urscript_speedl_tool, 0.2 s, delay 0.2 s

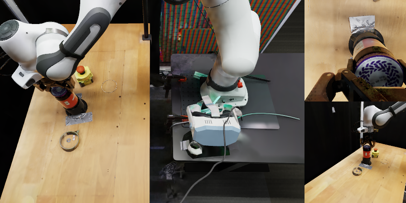R -381 712 408, 0 100 1, 100 0 10, 71. Camera 865, 0 89 45, 100 0 0

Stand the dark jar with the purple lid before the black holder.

speedl(in_tool([-0.025, 0.146, 0.003, -0.03, -0.02, 0.01]), a=5)
rq_move(164)
